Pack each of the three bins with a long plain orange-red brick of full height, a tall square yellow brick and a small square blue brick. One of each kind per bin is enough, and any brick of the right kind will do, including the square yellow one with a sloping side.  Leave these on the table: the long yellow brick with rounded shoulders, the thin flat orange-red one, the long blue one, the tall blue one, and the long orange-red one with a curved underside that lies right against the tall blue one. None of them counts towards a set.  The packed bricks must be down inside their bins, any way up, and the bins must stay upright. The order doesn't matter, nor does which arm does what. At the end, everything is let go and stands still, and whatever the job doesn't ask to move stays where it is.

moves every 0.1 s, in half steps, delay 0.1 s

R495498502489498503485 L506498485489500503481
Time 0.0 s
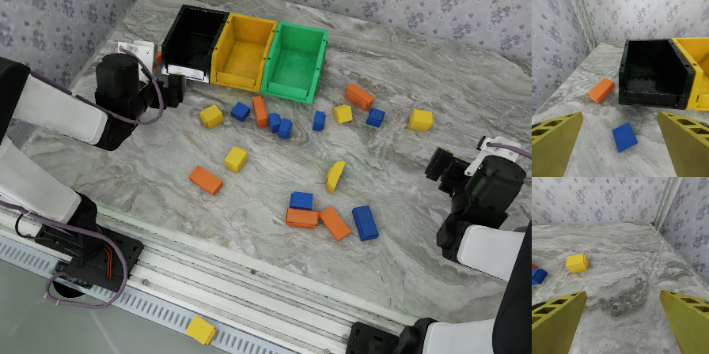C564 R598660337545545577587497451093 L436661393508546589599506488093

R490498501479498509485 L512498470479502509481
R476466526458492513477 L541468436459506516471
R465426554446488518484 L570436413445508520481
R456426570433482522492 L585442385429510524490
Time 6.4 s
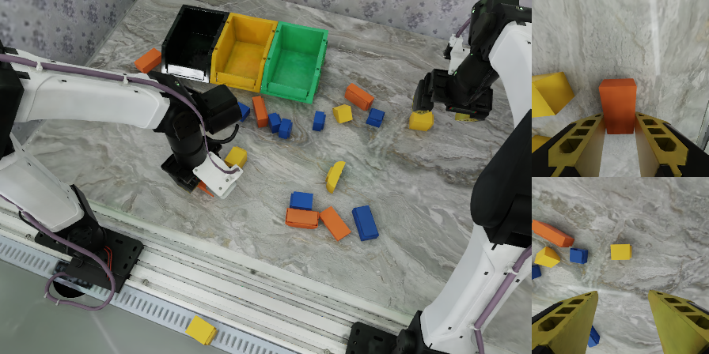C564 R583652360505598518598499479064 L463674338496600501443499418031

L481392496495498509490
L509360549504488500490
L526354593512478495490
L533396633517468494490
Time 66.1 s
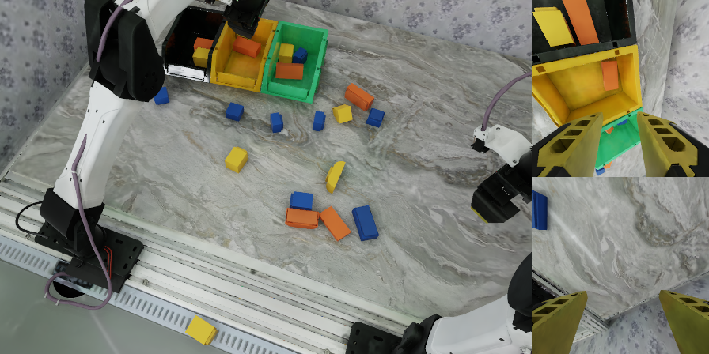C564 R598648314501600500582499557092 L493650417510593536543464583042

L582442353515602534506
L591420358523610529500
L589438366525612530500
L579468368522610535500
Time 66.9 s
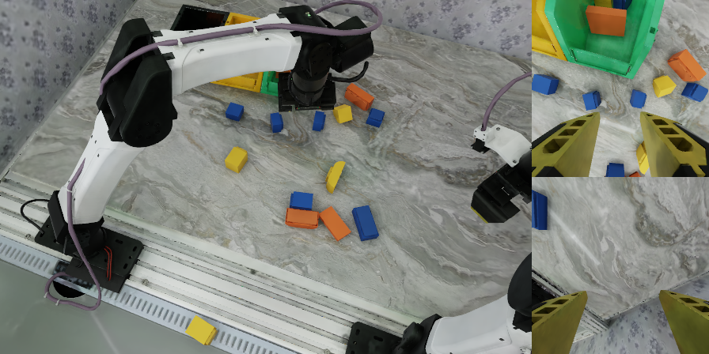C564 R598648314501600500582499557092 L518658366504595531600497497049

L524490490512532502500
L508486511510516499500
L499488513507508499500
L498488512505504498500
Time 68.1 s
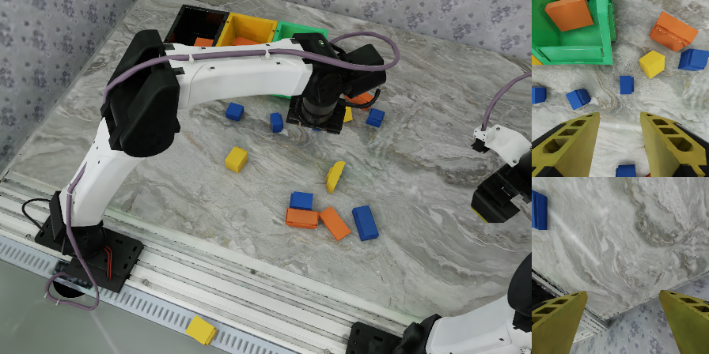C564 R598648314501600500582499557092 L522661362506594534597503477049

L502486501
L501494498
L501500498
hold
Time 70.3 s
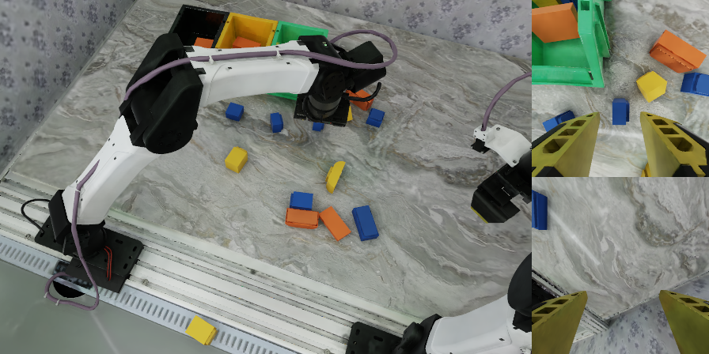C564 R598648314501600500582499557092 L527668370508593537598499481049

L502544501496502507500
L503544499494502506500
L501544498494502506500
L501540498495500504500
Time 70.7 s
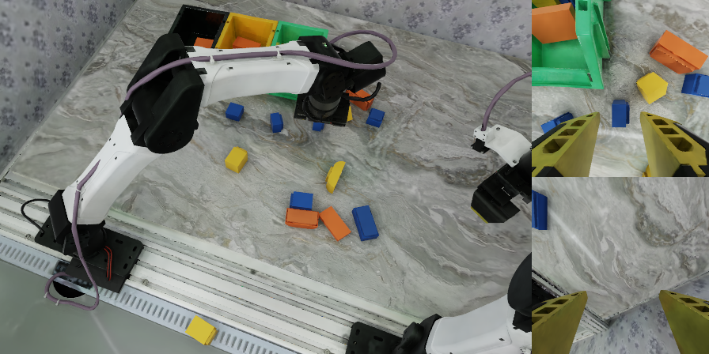C564 R598648314501600500582499557092 L527669371508593537598500480049

L503524499
L505508498
L505498498
L505496498
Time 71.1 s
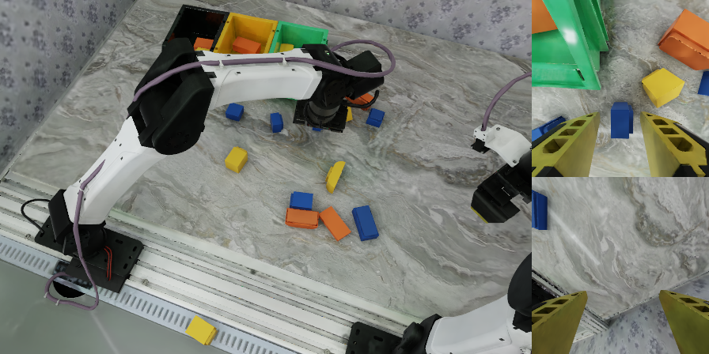C564 R598648314501600500582499557092 L527673371506593535598502480049

hold
hold
hold
hold
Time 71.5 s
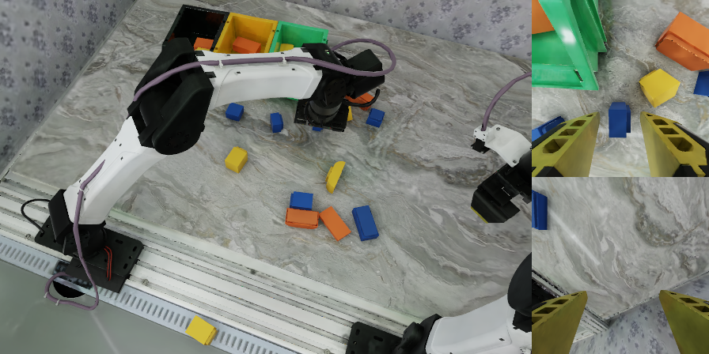C564 R598648314501600500582499557092 L527673370506593535598501480049

hold
L498500499500500500462
L498500499500500500462
L498500499500500500479
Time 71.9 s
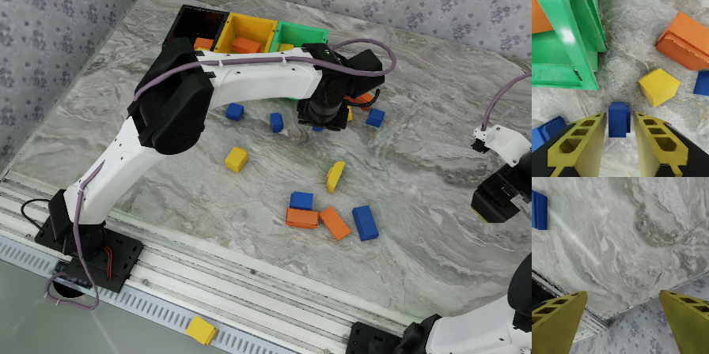C564 R598648314501600500582499557092 L527673370507593535598501480027

L498500499500500500489
L498500499499500502489
L498500499499500502489
L492492493500500504490
L485482487499498506490
L473444474498496508490
L462404461498494508490
L431358480500474496490
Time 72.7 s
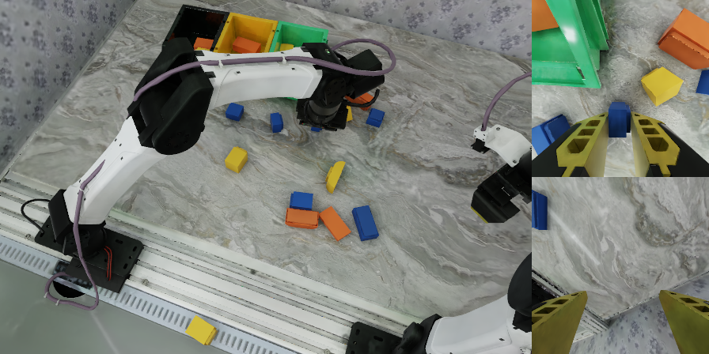C564 R598648314501600500582499557092 L526673370504594534598503481023

L410318500505458482490
L386328539508440470490
L366368572506428469490
L348432596499418474490
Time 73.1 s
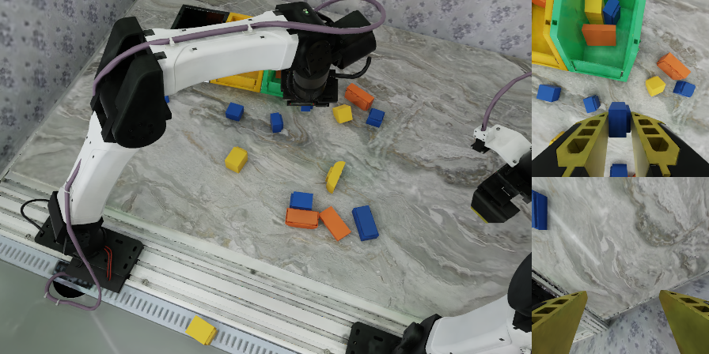C564 R598648314501600500582499557092 L516650371508593536600492500023

L348474598495418476490
L356492589492420477490
L367484586493420475490
L374474590498418476490
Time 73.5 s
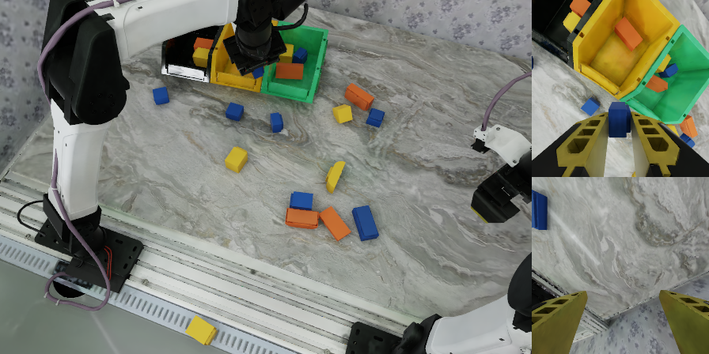C564 R598648314501600500582499557092 L491649389499594534589485543023

L374474590499418477490
L374480590498418483490
L370496588493416487490
L381520573487424495490
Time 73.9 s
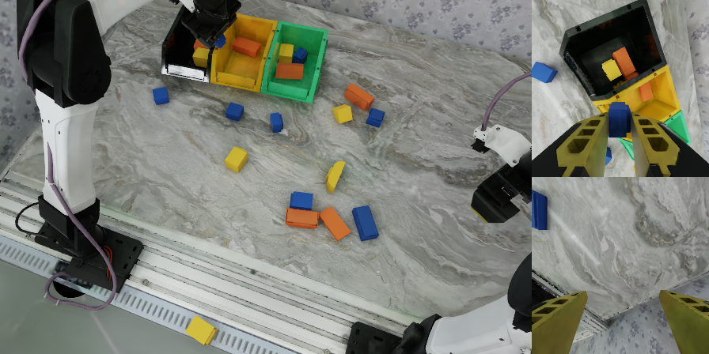C564 R598648314501600500582499557092 L470645408495593535559474576023

L389540555482430499490
L427534519482452504490
L461520496485472503490
L484506480488486505490
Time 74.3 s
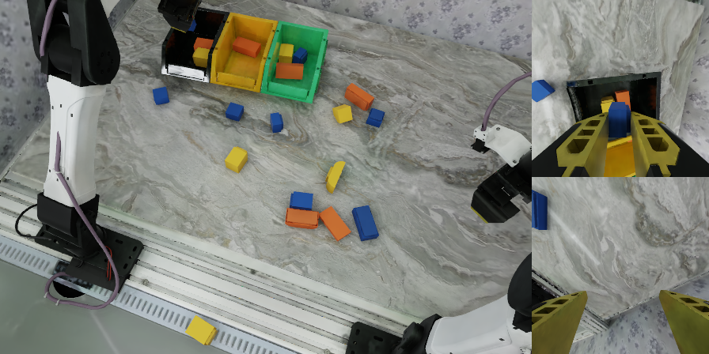C564 R598648314501600500582499557092 L454649421487595529529476592023

L494500478491494504490
L496504479491498504490
L496506482493498505490
L496506482493500505490
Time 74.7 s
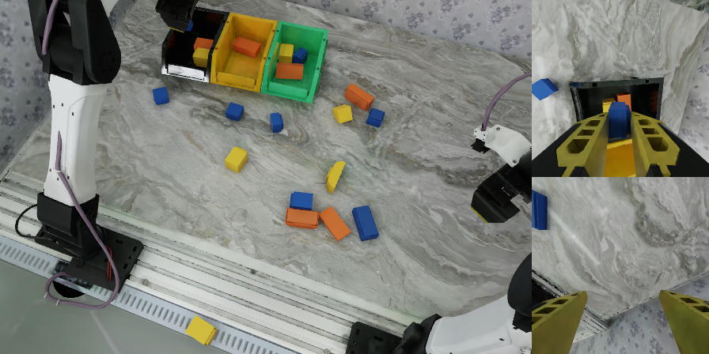C564 R598648314501600500582499557092 L453648421486595527526477594023

L496506482493500505490
L497506485493500505490
L500506488495500504490
L501504494
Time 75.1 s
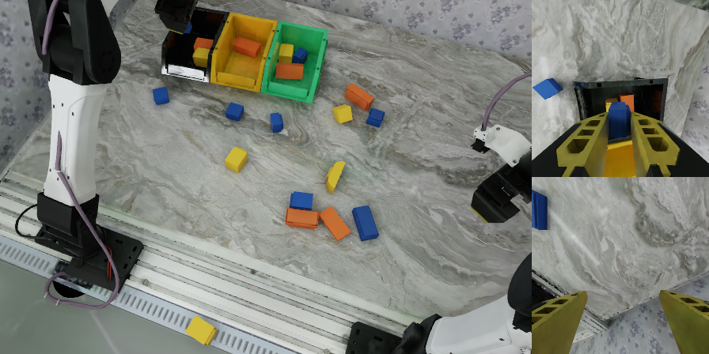C564 R598648314501600500582499557092 L452649420485596525525479595023

hold
hold
hold
hold
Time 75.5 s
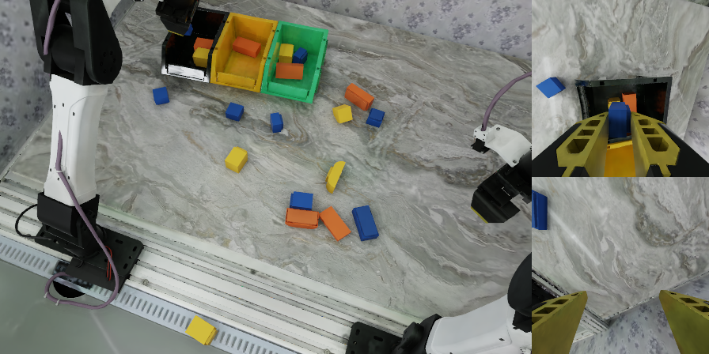C564 R598648314501600500582499557092 L453649419485596524526481595023

hold
hold
hold
hold
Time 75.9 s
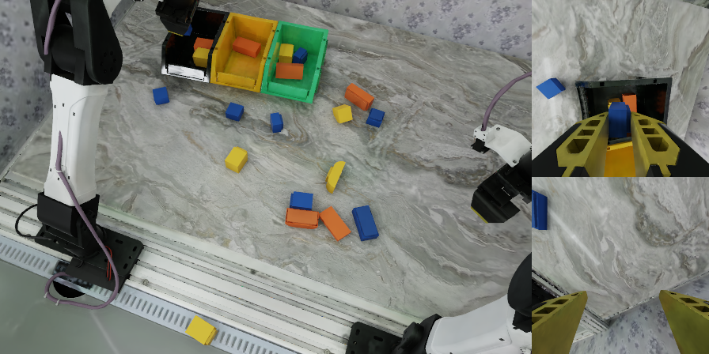C564 R598648314501600500582499557092 L453649419484596524526481595023

hold
L502510513504500497490
L504520525506500497490
L501556535506500497490
L496588539506500497490
L492598527503500499490
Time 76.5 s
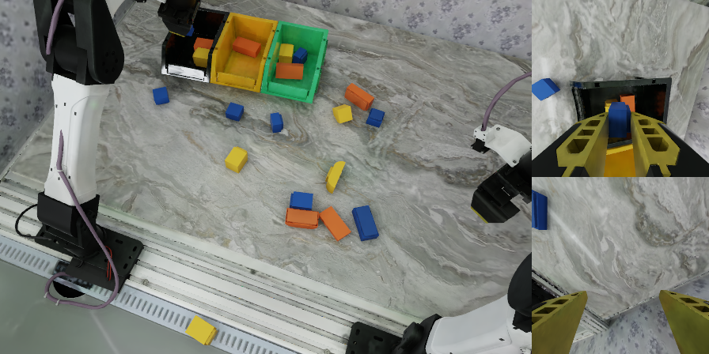C564 R598648314501600500582499557092 L453653421485596525526479594023

L490592517501500498490
L489564515501500498490
L489542512
L488530509
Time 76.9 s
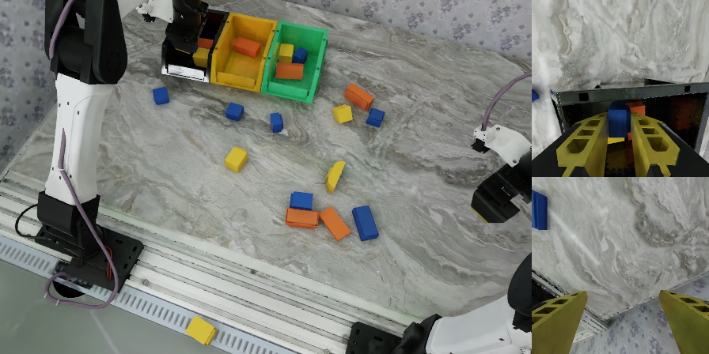C564 R598648314501600500582499557092 L453664421484596524526481595023

L488530505
L488530505
L488528505
L489528503498500499514
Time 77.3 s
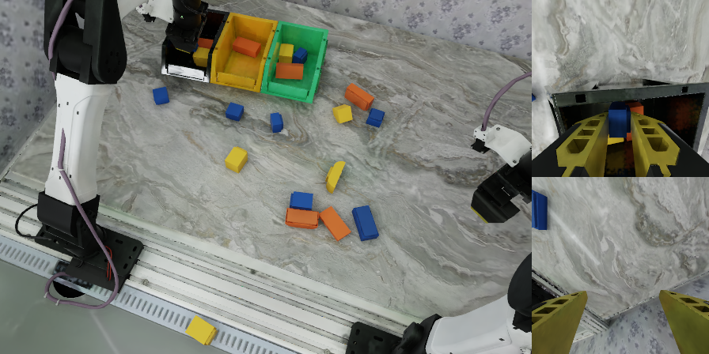C564 R598648314501600500582499557092 L453664422484596525526480595023

L489528503498500499511
L487528502497500498508
L489516503
L495504504
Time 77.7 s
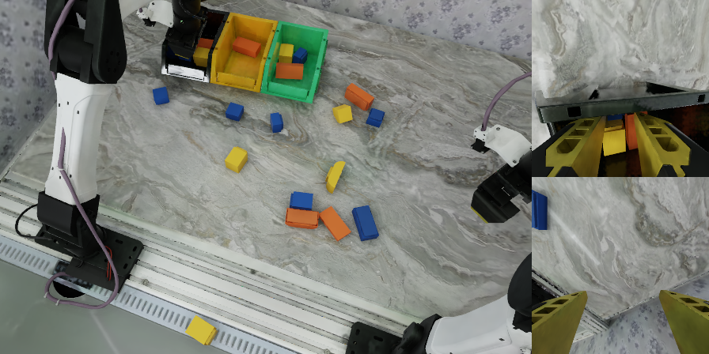C564 R598648314501600500582499557092 L452668422483596524525481595034

L504498500
L508486498
L509474496
L511432497
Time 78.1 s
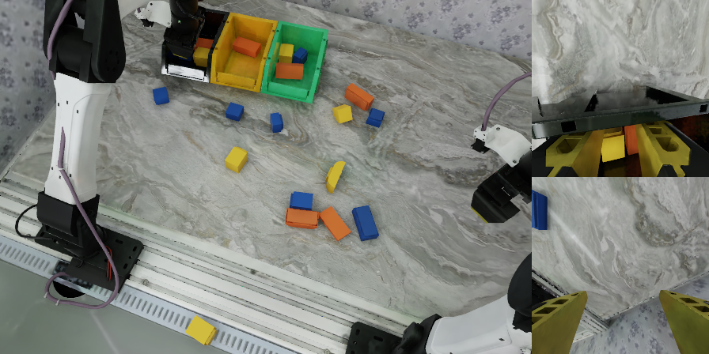C564 R598648314501600500582499557092 L451669423484596524525480595034

L512390495
L517366482
L516372459491500500500
L533422400475504495500
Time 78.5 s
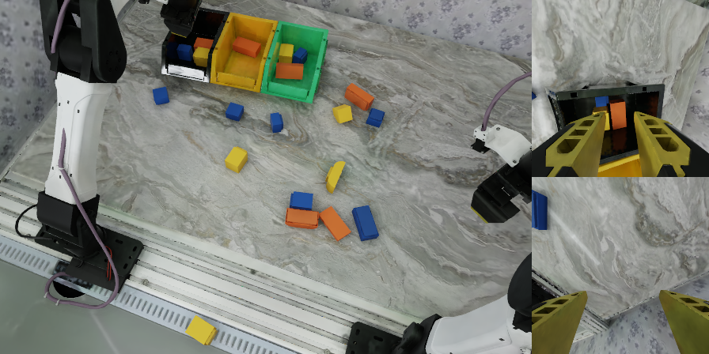C564 R598648314501600500582499557092 L453652426487595530525474593034

L555462357465506489500
L574494315457508483511
L586474310464506475511
L591478317475504467509
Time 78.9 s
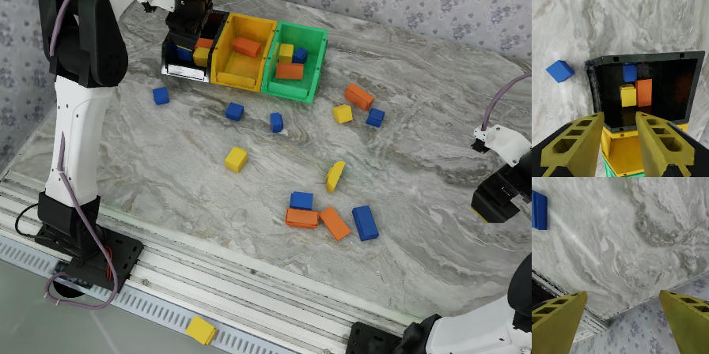C564 R598648314501600500582499557092 L461652408490599512529492595041

L591496329479502463500
L581524355482500467500
L579534388486498467500
L561514440495494472500
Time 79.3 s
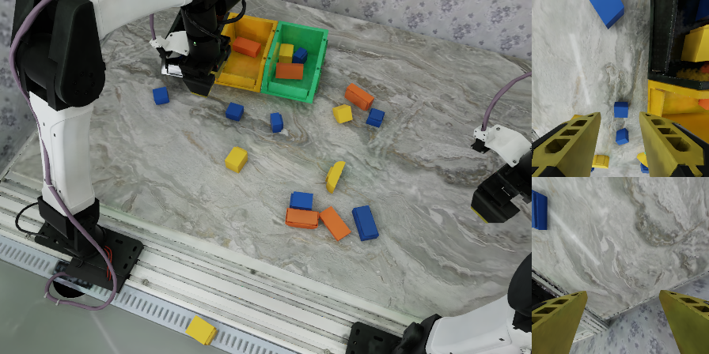C564 R598648314501600500582499557092 L471658380500600495534504594047

L542488473501492478500
L531464497508492482500
L520460497508494486500
L513460493506496490500
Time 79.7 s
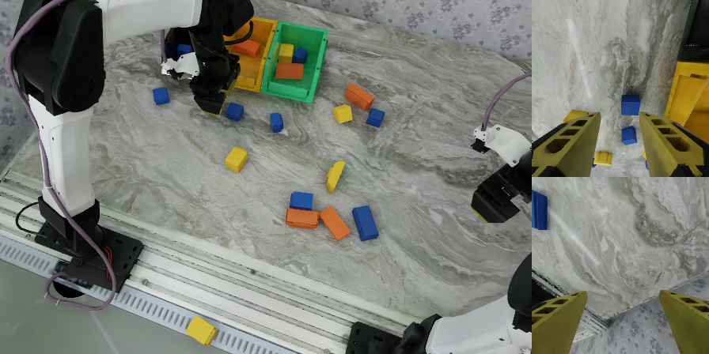C564 R598648314501600500582499557092 L476663375507600493533504594047

L510462490504496493500
L509462489504496493500
L506466490503498495500
L503478490
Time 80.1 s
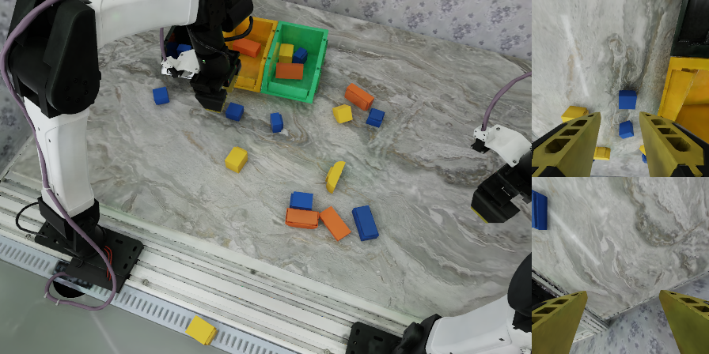C564 R598648314501600500582499557092 L477659376510599496532501595047

L498494492
L495504493
L495504493
L496504495
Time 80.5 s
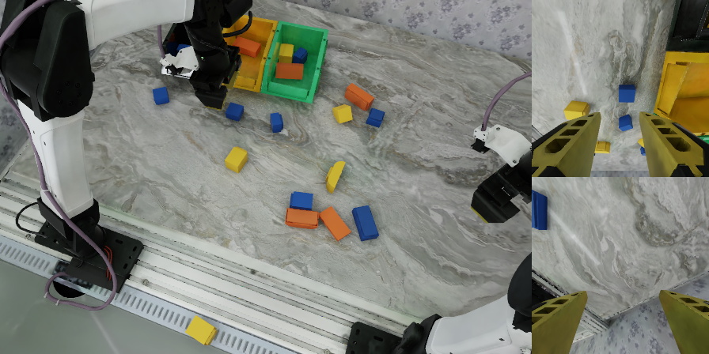C564 R598648314501600500582499557092 L478657375512599497531499595047

L499504497
L500504500
L500504500
L501504503
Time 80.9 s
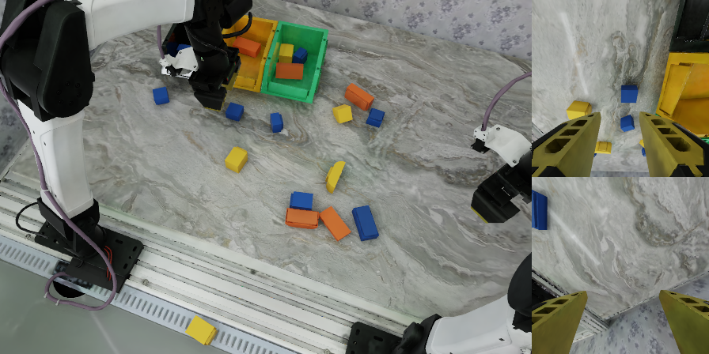C564 R598648314501600500582499557092 L477657374511599496531500595047

L501504503
L501504503
L501504503
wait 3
L507516508503500504505
L512528516506500506505
L519544520507500508500
L525550525510500510500
L526548531513500510500
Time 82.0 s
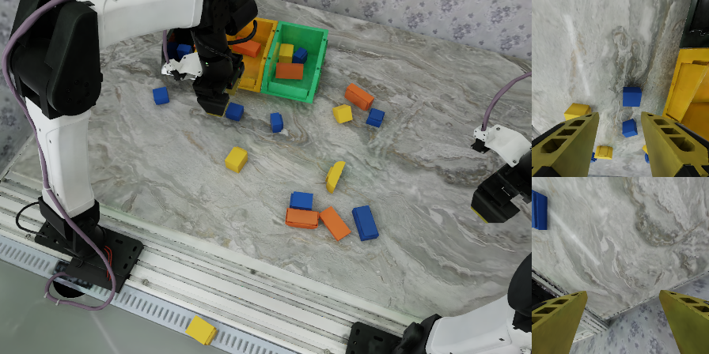C564 R598648314501600500582499557092 L479662373508599493533504594051

L523538533514500508500
L518526533515498506500
L514520528514498503500
L511518525512498502500
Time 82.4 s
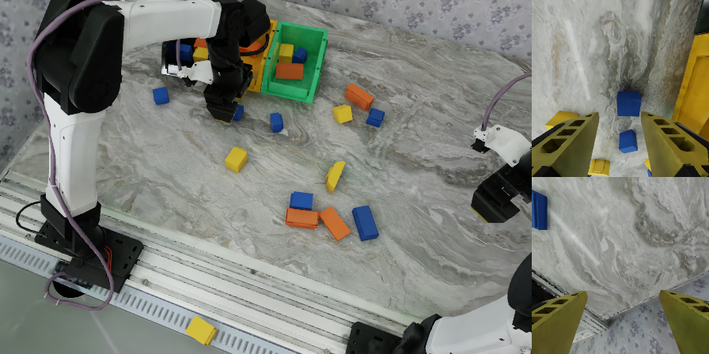C564 R598648314501600500582499557092 L482668375504600495534504594051

L509520521511498501500
L508524518508498502500
L505520516508498502500
L502522513505500503500
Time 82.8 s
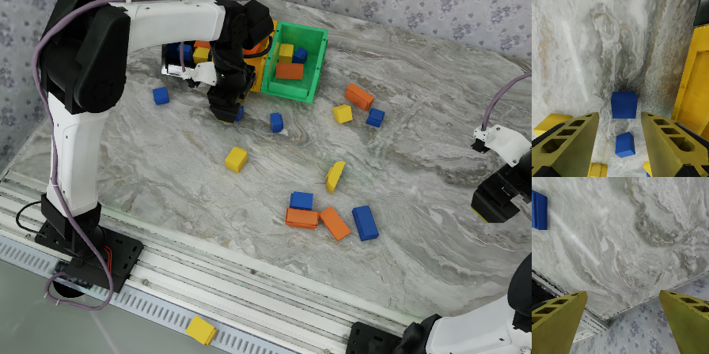C564 R598648314501600500582499557092 L483670376504600496534502594051

L499522511505500503500
L497520510505498503500
L497518510505498503500
L496516507
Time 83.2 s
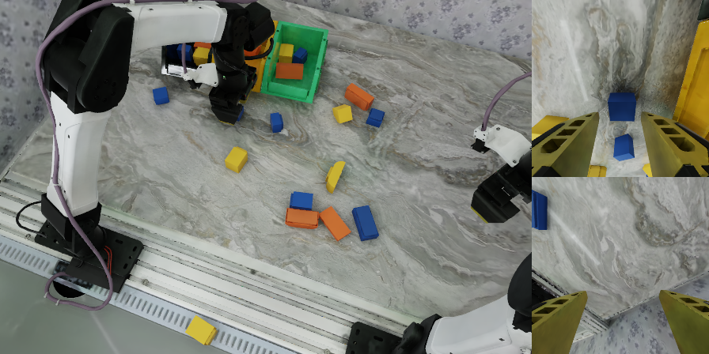C564 R598648314501600500582499557092 L483671376504600497534502594051

L494516506
L494516506
L494516506504498505500
L494514503
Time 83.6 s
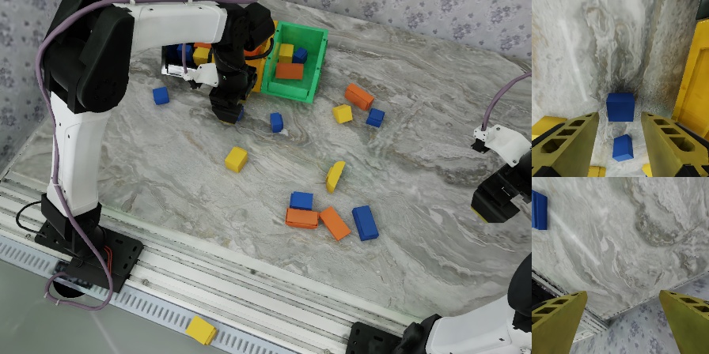C564 R598648314501600500582499557092 L483672376504600497534501594051

L496510503
L499506502
L501502503
hold
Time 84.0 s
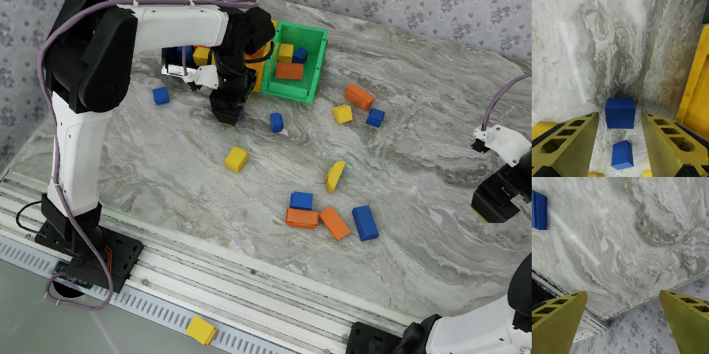C564 R598648314501600500582499557092 L483673377502600499533500594051

hold
hold
L498498499498502499467
L498500499498502499467
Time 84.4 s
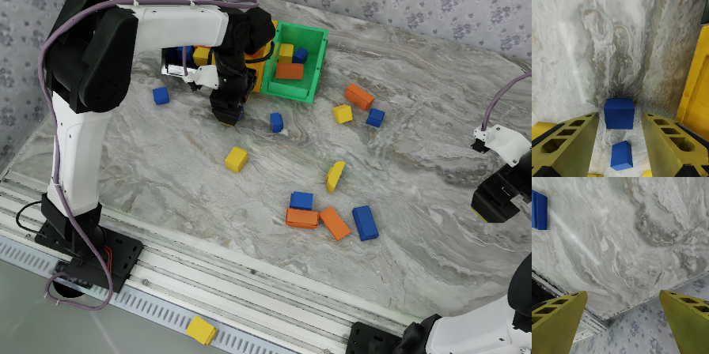C564 R598648314501600500582499557092 L483673377502600499533500594044

L498498499498502499483
L498500499498500499489
L498498499498500499489
L498500499498500499489
L493488492496500503490
L487476486493500505490
L485434489493502508490
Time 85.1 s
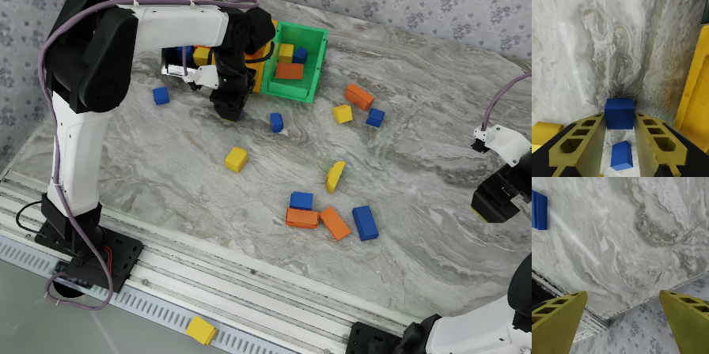C564 R598648314501600500582499557092 L483673377502600499533501594031

L485392494496502507490
L498362552517506503490
L501352597534508501490
L501384645552500502490
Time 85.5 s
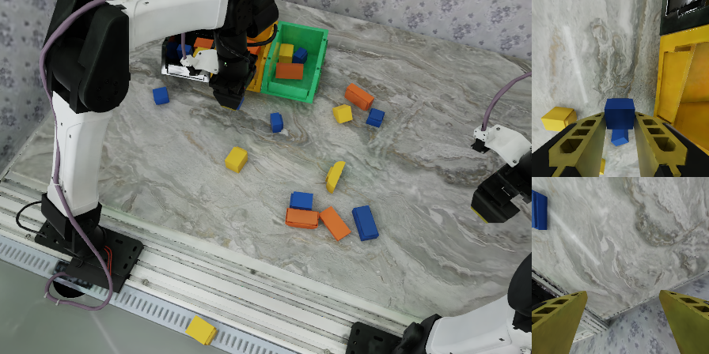C564 R598648314501600500582499557092 L485661380502600501535498594031

L495432676561490502490
L485484661552480506490
L492502649549476502490
L499488607540482497490
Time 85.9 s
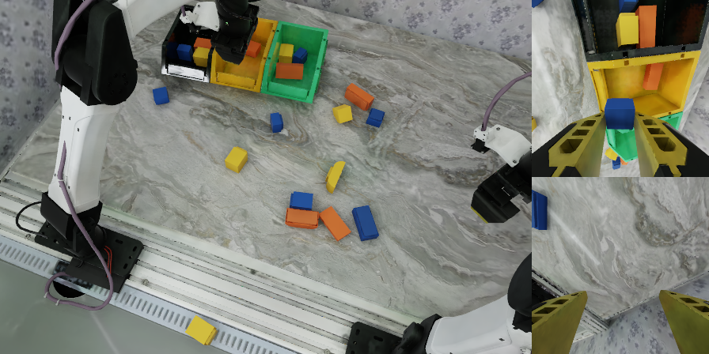C564 R598648314501600500582499557092 L485652402501597525531476592031

L505470576533488494490
L507462550525492493490
L505464540520492493490
L504468534517492494490
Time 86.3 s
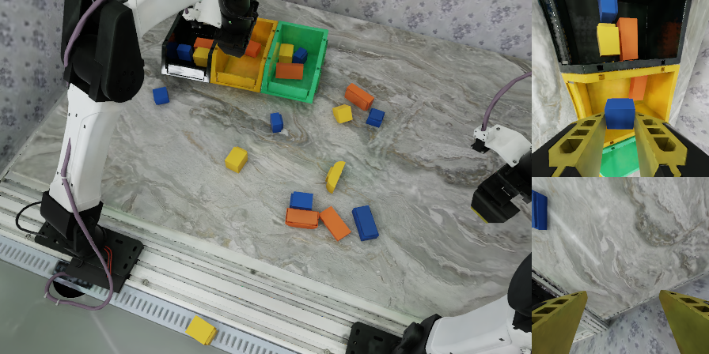C564 R598648314501600500582499557092 L485653409499594533528468591031

L503470531516494495490
L501474526514494496490
L499482518508496498490
L500490509
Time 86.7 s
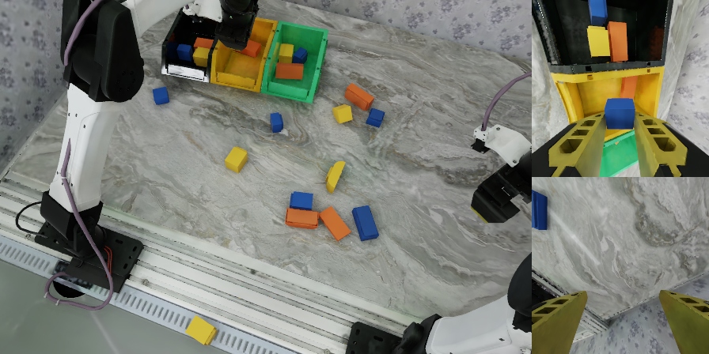C564 R598648314501600500582499557092 L485651413500592539525462589031

L499496502
hold
L502502497
L500502496
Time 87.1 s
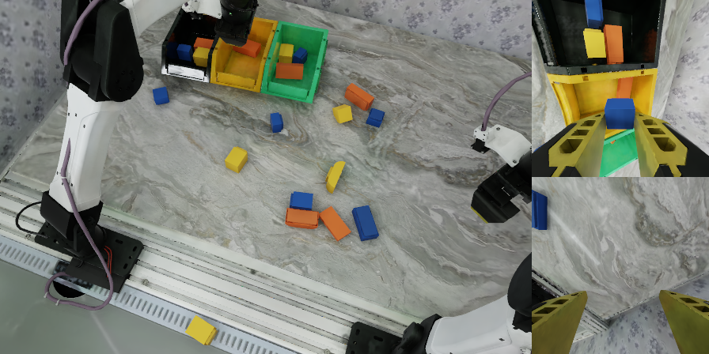C564 R598648314501600500582499557092 L485649414500591541524460589031

L499502497
L499502497
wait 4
L501514498496500500490
L502526501491500500490
L503560511488500500490
L502590517488500500490
L499600513488500500490
L500592512492500498490
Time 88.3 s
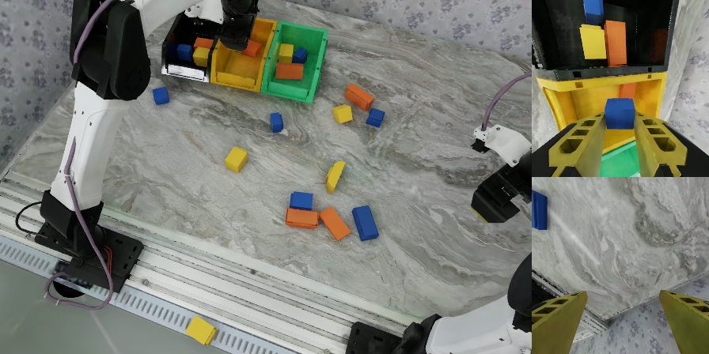C564 R598648314501600500582499557092 L485657416498593538524464590031

L501570503494502499490
L503554499494502499490
L504538497495502497490
L503530495495502497490
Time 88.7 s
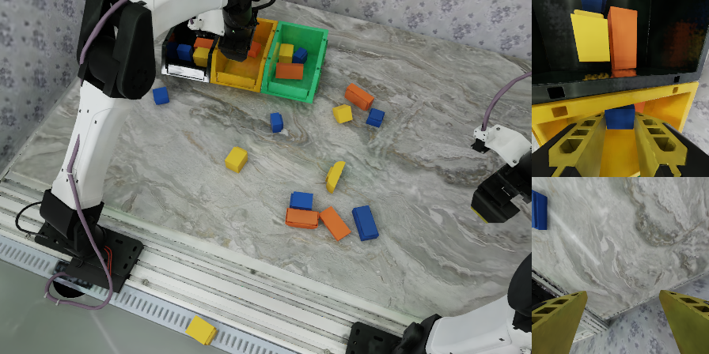C564 R598648314501600500582499557092 L484665417497593536523466591031

L502526492495502497490
L500524491494502499490
L500522491494502499514
L500522491494502499511
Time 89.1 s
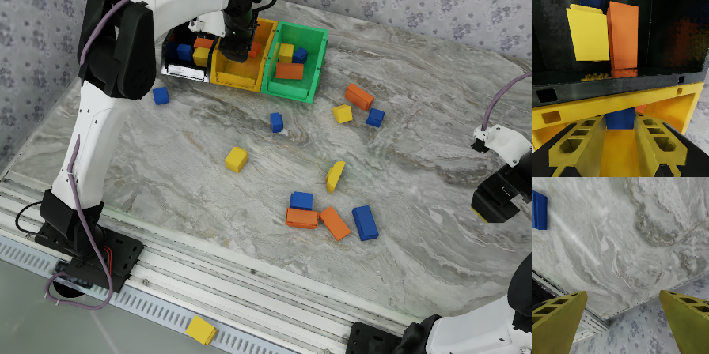C564 R598648314501600500582499557092 L484666417498593536523465591032

L499520493496502500508
L500516496
L501508498
L500504500
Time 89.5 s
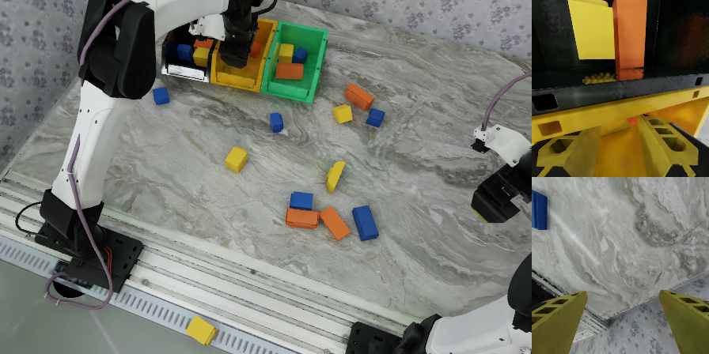C564 R598648314501600500582499557092 L484668416498594534523467592042

L501490498
L499480497
L502438492
L506396490
L505378482499506502500
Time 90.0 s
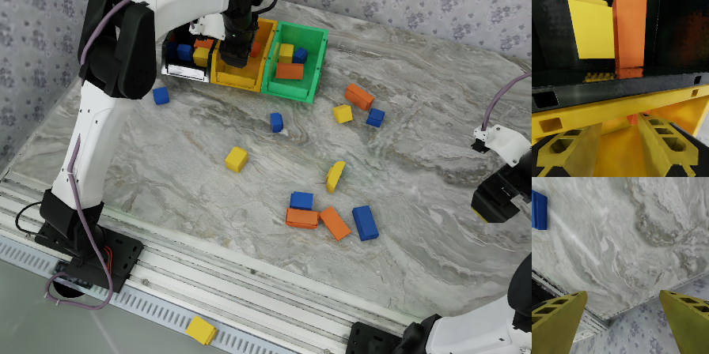C564 R598648314501600500582499557092 L485665417499594534523467591042

L501388469497510505500
L489436418485538519500
L485464379477564528500
L486466341473592531513
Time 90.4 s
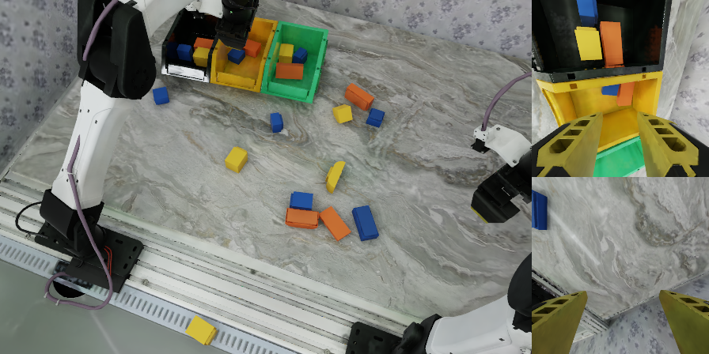C564 R598648314501600500582499557092 L484655414498594533531469590042

L496444331476612526513
L499432330479622521508
L500436333481628517500
L494450331480632516500
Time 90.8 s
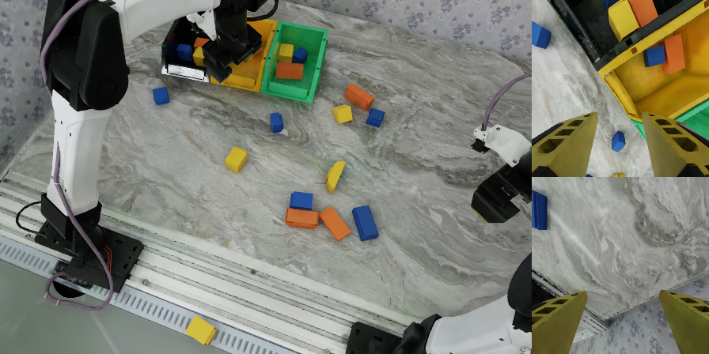C564 R598648314501600500582499557092 L482654389497598518575491565054

L490460329476632514500
L488478328476634510500
L488494328475634507500
L489514347478620502500
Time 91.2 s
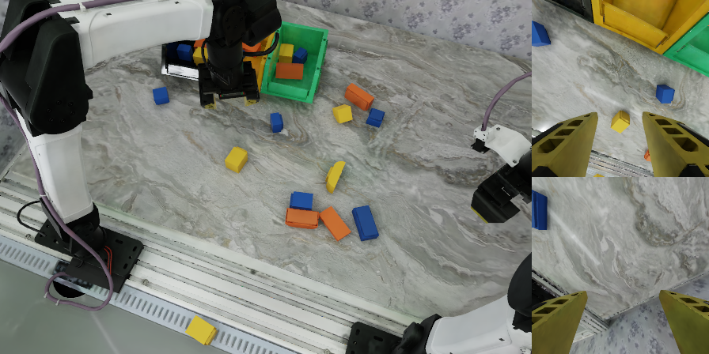C564 R598648314501600500582499557092 L479654363496600506600504507054

L497526374482604495500
L505514425490570490500
L512494463498542487500
L519474490504522484500
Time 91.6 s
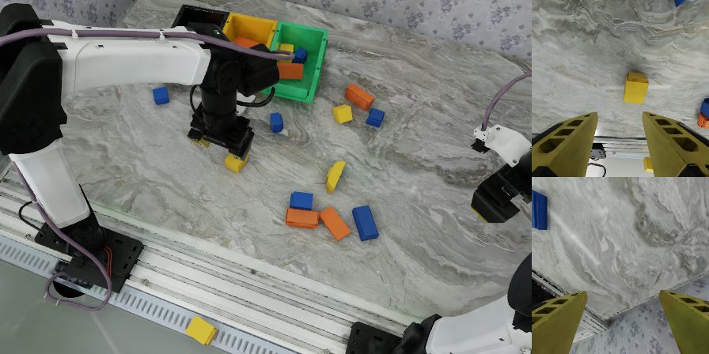C564 R598648314501600500582499557092 L476661344492600495592506460054

L516470493505512487500
L509470491504508489500
L506470490503506490500
L506470490503504490500
